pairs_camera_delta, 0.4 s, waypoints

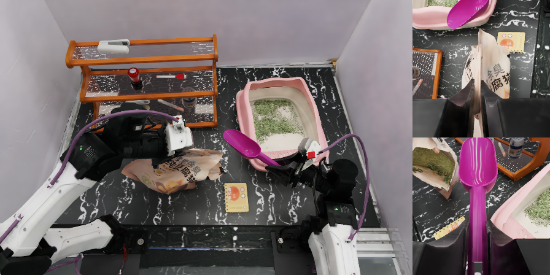R 195 79 824, -83 -43 36, 56 -68 48, 21. L -61 35 722, 81 4 58, 16 95 -28, 6. Camera 934, -1 -51 -86

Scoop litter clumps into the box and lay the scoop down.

R: position x=+2 y=+1 z=-1 rotation rx=-0.3 ry=+0.9 rz=+0.0 grip=-21 | L: position x=+2 y=+7 z=+5 rotation rx=-2.4 ry=-0.2 rz=+0.2 grip=-6
